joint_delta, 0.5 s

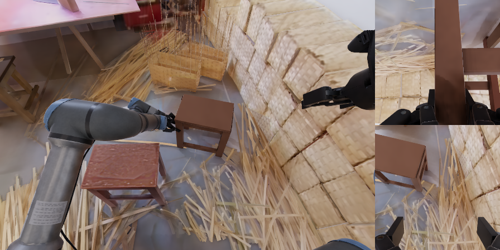R joints -73 -54 -111 -77 81 14, 378 -337 787, 48 -2 -88, -1 -100 2, 88. L joints 80 -22 73 -134 -150 -82, 693 54 232, -21 -84 -50, 97 -24 -1, 33. Camera 77 -2 1118, 59 0 -81, 0 -100 0

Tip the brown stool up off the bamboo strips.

L484472490528528464467
